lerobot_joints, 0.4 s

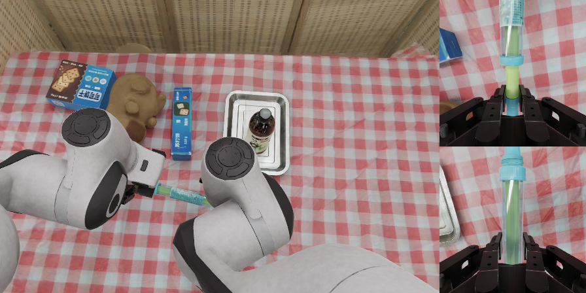R joints 10 4 20 -146 -4 149 87, 393 -20 106, 0 -2 -100, -99 14 0, 25. L joints -5 0 -2 -152 0 153 46, 424 196 103, 1 0 -100, -99 14 -1, 17. Camera 239 -14 866, 37 3 -93, 11 -99 1
{"right_j1.pos": 10.3, "right_j2.pos": 4.3, "right_j3.pos": 20.1, "right_j4.pos": -145.5, "right_j5.pos": -4.5, "right_j6.pos": 149.0, "right_j7.pos": 87.0, "right_grip.pos": 30, "left_j1.pos": -5.3, "left_j2.pos": 0.4, "left_j3.pos": -1.7, "left_j4.pos": -152.0, "left_j5.pos": 0.1, "left_j6.pos": 153.1, "left_j7.pos": 46.0, "left_grip.pos": 20}

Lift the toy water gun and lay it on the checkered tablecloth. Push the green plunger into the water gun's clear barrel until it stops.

{"right_j1.pos": 12.0, "right_j2.pos": 14.9, "right_j3.pos": 17.3, "right_j4.pos": -144.3, "right_j5.pos": -11.9, "right_j6.pos": 158.1, "right_j7.pos": 93.1, "right_grip.pos": 0, "left_j1.pos": -5.1, "left_j2.pos": 10.7, "left_j3.pos": -1.6, "left_j4.pos": -150.8, "left_j5.pos": 0.2, "left_j6.pos": 161.6, "left_j7.pos": 46.3, "left_grip.pos": 0}
